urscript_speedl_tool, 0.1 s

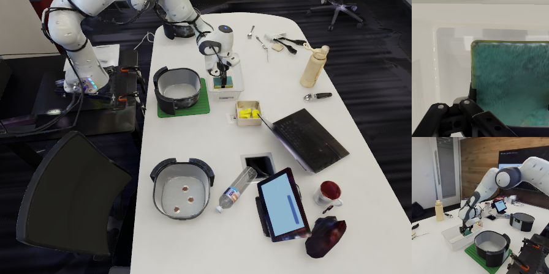R 94 1059 1086, 0 100 -4, -6 4 100, 71. Camera 1120, 0 83 55, 100 0 0

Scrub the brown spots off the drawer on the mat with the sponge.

speedl(in_tool([0.002, -0.003, 0.088, -0.04, 0.03, 0.00]), a=5)
rq_move(166)
